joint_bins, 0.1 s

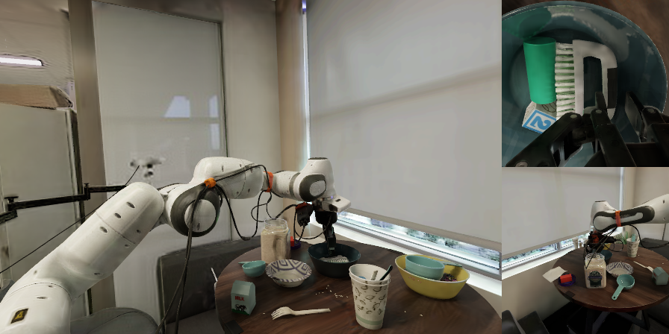R joints 6 47 0 -54 0 112 42, 815 89 57, 20 4 -98, 57 81 15, 26. Camera 167 -568 416, 45 89 -5, 89 -45 -4

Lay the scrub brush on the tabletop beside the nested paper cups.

128 128 128 126 128 130 128 75
